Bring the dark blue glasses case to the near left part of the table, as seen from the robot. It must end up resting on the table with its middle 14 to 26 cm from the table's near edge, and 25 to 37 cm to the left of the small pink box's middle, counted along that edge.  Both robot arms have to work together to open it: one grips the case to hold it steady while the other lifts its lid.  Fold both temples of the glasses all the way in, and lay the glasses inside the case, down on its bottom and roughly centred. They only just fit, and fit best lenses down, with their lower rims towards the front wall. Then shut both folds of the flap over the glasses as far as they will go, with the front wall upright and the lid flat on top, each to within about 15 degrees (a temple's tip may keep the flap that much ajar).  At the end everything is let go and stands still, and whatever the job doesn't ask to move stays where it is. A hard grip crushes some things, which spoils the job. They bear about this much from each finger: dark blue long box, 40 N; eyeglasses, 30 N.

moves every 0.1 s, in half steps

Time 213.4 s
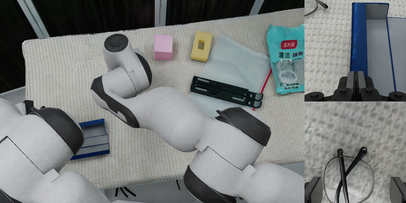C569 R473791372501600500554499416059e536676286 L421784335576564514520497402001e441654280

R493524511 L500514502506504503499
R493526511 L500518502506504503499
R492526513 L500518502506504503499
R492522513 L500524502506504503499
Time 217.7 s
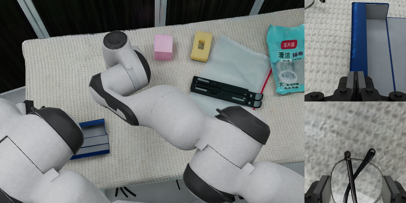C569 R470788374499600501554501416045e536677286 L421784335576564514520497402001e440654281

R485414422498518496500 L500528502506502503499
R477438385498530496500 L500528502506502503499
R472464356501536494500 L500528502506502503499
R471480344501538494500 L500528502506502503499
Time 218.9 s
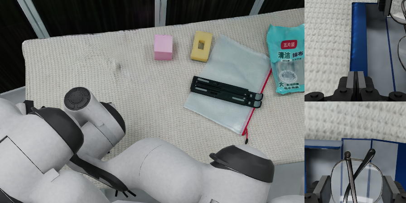C569 R449781324500600498520498402045e535666262 L421784335576564514520497402001e440654281

R476496497506504497500 L500528502506502503499
R485496504506504497500 L500528502506502503499
R491496507504504496500 L500528502506502503499
R493494507504502496500 L500528502506502503499
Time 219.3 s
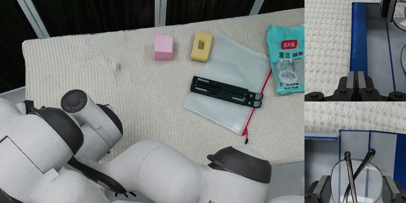C569 R448782324500600498520499402045e534667262 L421784335576564514520497402001e440654281

R493492507 L500528502506502503499
R493492507 L500528502506502503499
R493492505 L500528502506502503499
R498496502 L500528502506502503499
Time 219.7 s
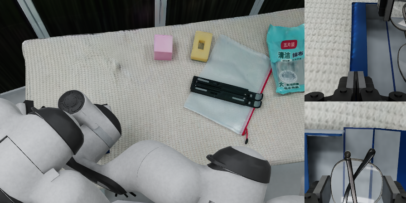C569 R447781325500600501519501402045e534667262 L421784335576564514520497402001e440654281

L500528502506502503499
L500528502506502503499
L500528502506502503499
L500528502506502503499
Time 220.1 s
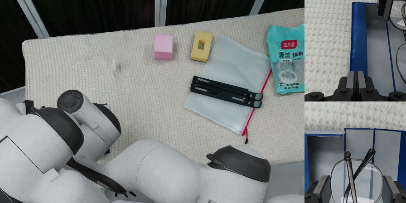C569 R447781325501600500519500402045e534667262 L421784335576564514520497402001e440654281

L500528502506502503499
L500528502506502503499
L500528502506502503499
R494514499500502500500 L500528502506502503499
R490530499 L500528502506502503499
R488540501 L500528502506502503499
R490544503500504502500 L500528502506502503499
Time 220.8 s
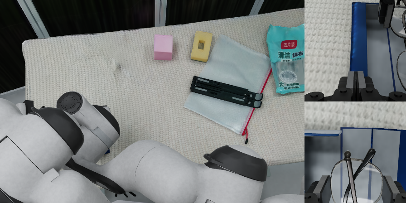C569 R446784324502600500518499402045e533669263 L421784335576564514520497402001e440654281

R489542507 L500528502506502503499
R489540507 L500528502506502503499
R487526507 L500528502506502503499
R487516505 L500528502506502503499
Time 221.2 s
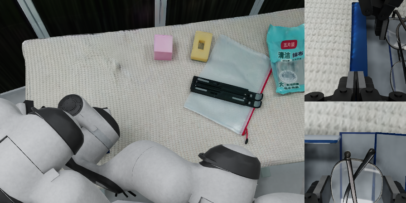C569 R447790325503600500518499402045e532672264 L421784335576564514520497402001e440654281

R486506502501502506500 L500528502506502503499
R486500502501502506500 L500528502506502503499
R488500503501502506506 L500528502506502503499
R490500503501502506506 L500528502506502503499
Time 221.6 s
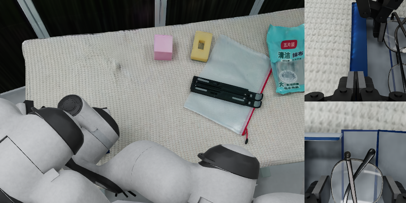C569 R446790325503600500518500402048e531673264 L421784335576564514520497402001e440654281

R492502501 L500528502506502503499
R496504500 L500528502506502503499
R498504498 L500528502506502503499
L500528502506502503499
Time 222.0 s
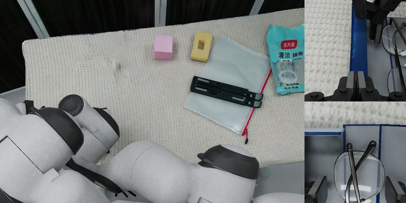C569 R445790325501600500516500401051e531673264 L421784335576564514520497402001e440654281

L500528502506502503499
L500528502506502503499
L500528502506502503499
L500528502506502503499
L500528502506502503499
L500528502506502503499
R504468498 L500528502506502503499
R504440496 L500528502506502503499
R501432488500476500500 L500528502506502503499
R500430480498452498500 L500528502506502503499
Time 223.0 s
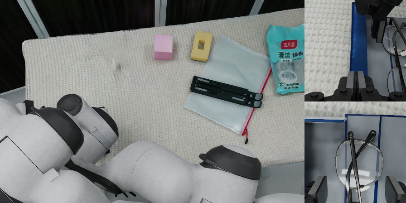C569 R443786324498600501522501403051e532671263 L421784335576564514520497402001e440654281

R505450476499428494462 L500528502506502503499
R507470475499414494462 L500528502506502503499
R509486477499406494465 L500528502506502503499
R510494483499402494475 L500528502506502503499
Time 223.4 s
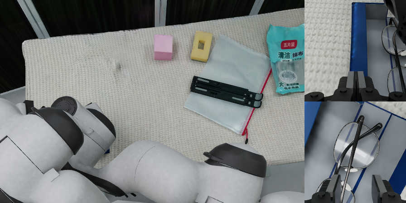C569 R441782321499600501561501420024e534668264 L421784335576564514520497402001e440654281

R509494489498402496485 L500528502506502503499
R505492492500400496494 L500528502506502503499
R501490492500400498500 L500528502506502503499
R497488492502400498500 L500528502506502503499
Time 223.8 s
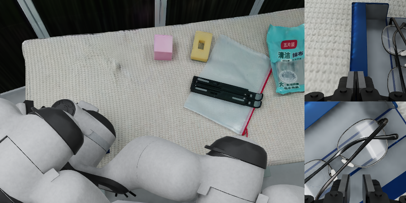C569 R441784318500600500592500460013e535668267 L421784335576564514520497402001e440654281

R493488491500400500500 L500528502506502503499
R493490491502400500500 L500528502506502503499
R493490493502400500500 L500528502506502503499
R491490493502398500500 L500528502506502503499
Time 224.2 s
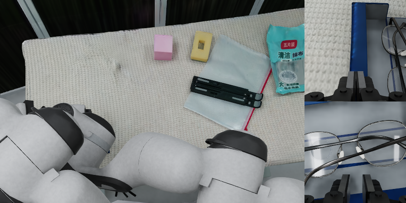C569 R440785316499600500600501510013e535668270 L421784335576564514520497402001e440654281

R494488497502428498500 L500528502506502503499
R496484502502458498500 L500528502506502503499
R497496508502480498500 L500528502506502503499
R499512508502490498500 L500528502506502503499
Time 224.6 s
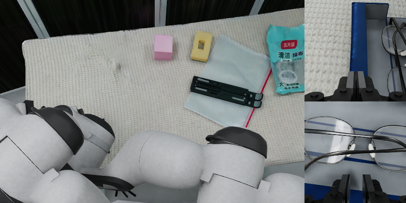C569 R440785315499600499595501531013e536668272 L421784335576564514520497402001e440654281

R498520516502494498500 L500528502506502503499
R497528524 L500528502506502503499
R494522536 L500528502506502503499
R489512545 L500528502506502503499
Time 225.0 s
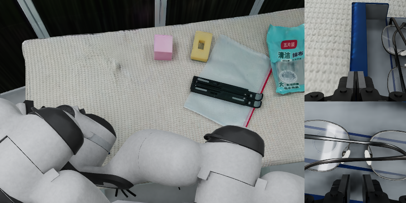C569 R441789317500600499595500532013e535670273 L421784335576564514520497402001e440654281

R484502551 L500528502506502503499
R480498550 L500528502506502503499
R483496546 L500528502506502503499
R485496545 L500528502506502503499
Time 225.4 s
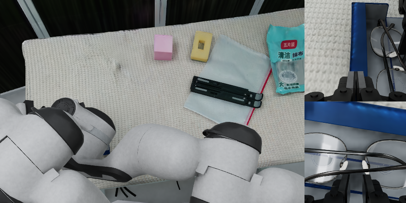C569 R439790322498600500595502532013e534672276 L421784335576564514520497402001e440654281

R487498543 L500528502506502503499
R487496543 L500528502506502503499
R489498543 L500528502506502503499
R489498545 L500528502506502503499
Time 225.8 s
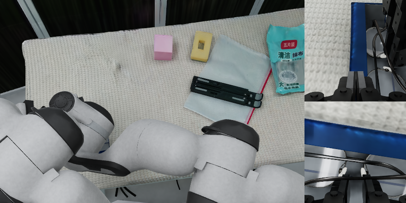C569 R438790327498600500595502532013e534675278 L421784335576564514520497402001e440654281

R490498535 L500528502506502503499
R493498527 L500528502506502503499
R494496517 L500528500506502503499
R494496513 L500528500506502503499
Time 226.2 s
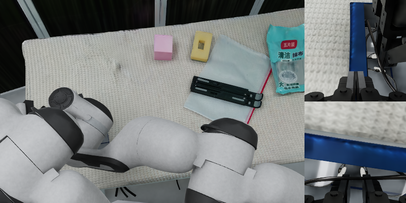C569 R437790329498600500595502532013e533676279 L421784335576564514520498402001e440654281

R499496494 L500528500
R503496474 L500528500
R505484456502502498500 L500528500
R508474445502508498500 L500528500
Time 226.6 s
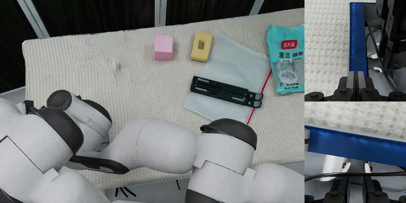C569 R437790327499600500594501534013e533676279 L421784335576564514519498402001e440654281

R510456443500514498487 L500528500
R513438451502520498487 L500528500
R516436468502520498490 L500528500
R520440480502518496500 L500528500
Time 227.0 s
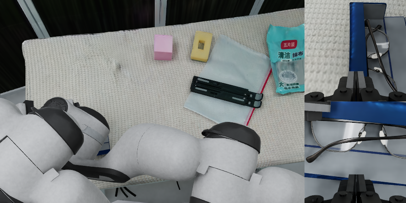C569 R435784320498600499596502527002e534672276 L421784335576564514519498402001e440654281

R525458491502512496500 L500528500
R527474495503508494500 L500528500
R527484497503506494499 L500528500
R525488497503506494499 L500528500
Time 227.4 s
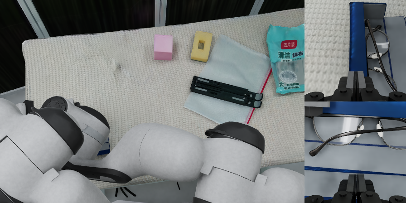C569 R435782319498600499597502524002e536670275 L421784335576564514519498402001e440654281

R522488498503504494499 L500528500
R520486498503504494499 L500528500
R518484498 L500528500
R512486497 L500528500
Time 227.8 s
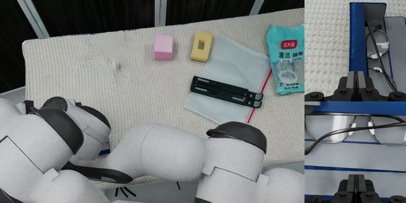C569 R437781319500600500597500522002e536669275 L421784335576564514519498402001e440654281

R508492499 L500528500
R504498500 L500528500
R502504500 L500528500
R500506502 L500528500
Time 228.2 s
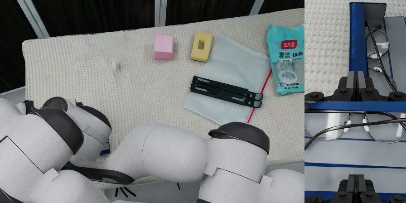C569 R438780319500600500598500522002e537667274 L421784335576564514519498402001e440654281

R498504502 L500528500
R496502502 L500528500
R494502501 L500528500
R494502501 L500528500
R494502501 L500528500
R494502501 L500528500
R494502501 L500528500
R494502501 L500528500
R494502501 L500528500
R494502503 L500528500
R496502504 L500528500
R496502504 L500528500
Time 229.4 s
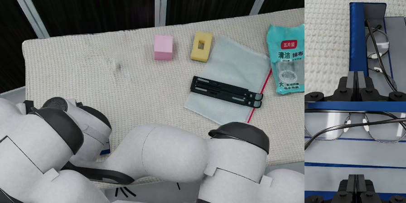C569 R438780319500600500598500522002e537667274 L421784335576564514519498402001e440654281

R498504502 L500528500
L500528500
L500528500
L500528500
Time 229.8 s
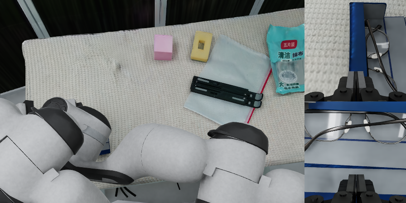C569 R438780319500600500598499522002e536668274 L421784335576564514519498402001e440654281

L500528500
L500528500
L500528500
R503498490 L500528500
R504500480496502500499 L500528500
R508500461494502499499 L500528500
R512500443490504499499 L500528500
R521500418486506498499 L500528500
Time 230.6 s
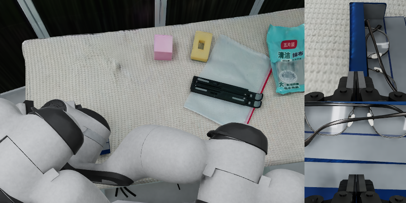C569 R438781316501600499598500522002e536668274 L421784335576564514519498402001e440654281

R529498399482508498499 L500528500
R531508403484508498499 L500528500
R532518415486508498499 L500528500
R527534443492506501499 L500528500
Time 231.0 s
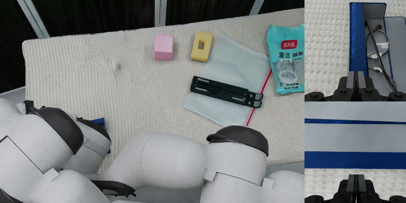C569 R439784305503600494598499520002e537667272 L421784335576564514519498402001e440654281

R522546464496506502499 L500528500
R517544478500506502499 L500528500
R512540485 L500528500
R508526487 L500528500
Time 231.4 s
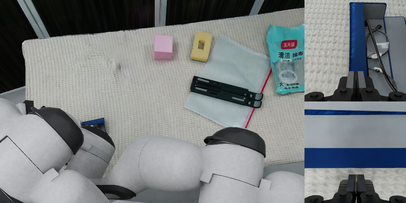C569 R441790303502600495598499519002e536668271 L421784335576564514519498402001e440654281

R506514487 L500528500
R503504492502502504499 L500528500
R502498498 L500528500
R504498504504502502499 L500528500
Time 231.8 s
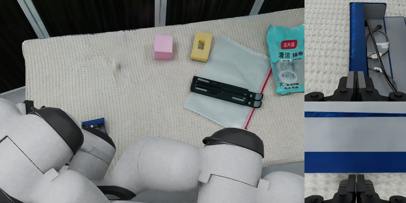C569 R441792304501600496598500518002e535668271 L421784335576564514519498402001e440654281

R505498509506502501499 L500528500
R504498515506502501499 L500528500
R506498517508500501499 L500528500
R506490517508500501499 L500528500
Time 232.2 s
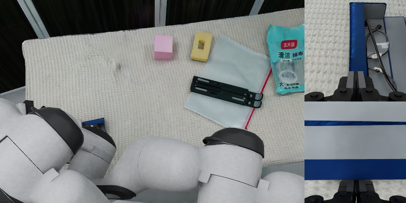C569 R440791305500600497598500518002e535668271 L421784335576564514519498402001e440654281

R504482517508500501499 L500528500
R504472521508500501499 L500528500
R503464527506500501499 L500528500
R502458534 L500528500
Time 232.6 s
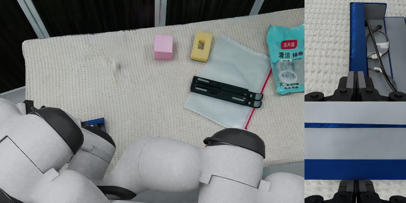C569 R440789307500600499598501518002e536668271 L421784335576564514519498402001e440654281

R504456539 L500528500
R503458545 L500528498
R503460545 L500528498
R503464547 L500528498
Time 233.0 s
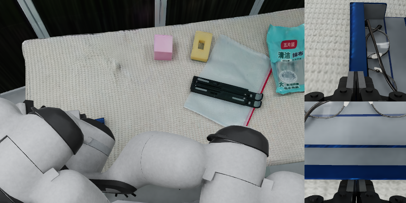C569 R438784313498600501599502516002e537667272 L421784336576564514519498402001e440654281

R503466547 L500528498
R501470548 L500528498
R498474550 L500528498
R499482548 L500528498
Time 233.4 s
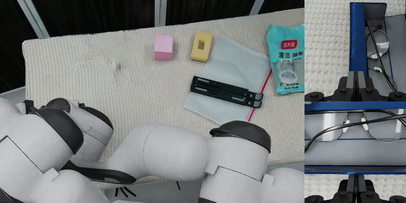C569 R438779320498600501599502516002e537667275 L421784336576564514519498402001e440654281

R497488548 L500528498
R498496534 L500528498
R498500520498496496499 L500528498
R499502508498496496499 L500528498
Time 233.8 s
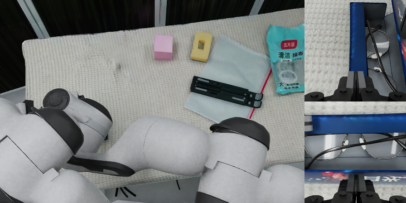C569 R437778325498600501599502516002e537668277 L421784336576564514519498402001e440654281

R500502502498496496499 L500528498
R502502500498496496499 L500528498
R502502500498496496499 L500528498
L500528498
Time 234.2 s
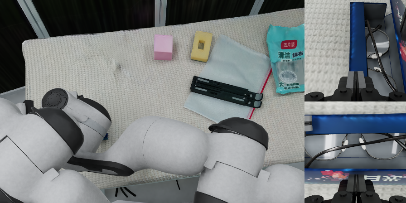C569 R437779324500600501599500517002e537669277 L421784336576564514519498402001e440654281

L500528498
L500528498
L500528498
L500528498
